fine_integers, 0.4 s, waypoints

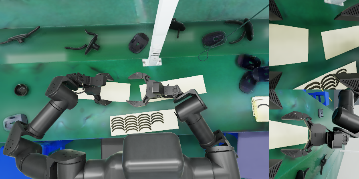R 327 74 119, 11 92 -37, 99 -11 1, 108. L 335 140 28, -6 -57 -82, -99 11 0, 108. Camera 158 34 1113, 17 -1 -99, -4 -100 0
32675,7370,11853,-15753,-14202,-10803,10780,33480,14003,2796,17564,-19536,5558,10780

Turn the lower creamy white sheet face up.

32645,7355,9594,-15805,-14174,-10730,10780,33476,13998,2801,17574,-19528,5553,10780
